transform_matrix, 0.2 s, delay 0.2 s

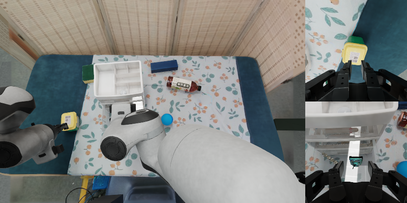R 433 55 165, 56 0 -83, -1 -100 0, 48. L 397 363 162, 45 14 -88, -30 95 0, 20. Camera 189 -43 860, 40 -2 -91, -6 -100 -1
right matrix: 0.831 -0.009 0.556 0.433 -0.007 -1.000 -0.005 0.055 0.556 0.000 -0.831 0.165; gripper: 0.048
left matrix: -0.842 -0.300 0.448 0.397 -0.266 0.954 0.138 0.363 -0.469 -0.003 -0.883 0.162; gripper: 0.020

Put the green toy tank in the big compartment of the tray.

right matrix: 0.831 -0.009 0.557 0.438 -0.011 -1.000 0.000 0.056 0.557 -0.006 -0.831 0.163
left matrix: -0.842 -0.300 0.448 0.397 -0.266 0.954 0.139 0.363 -0.470 -0.002 -0.883 0.162
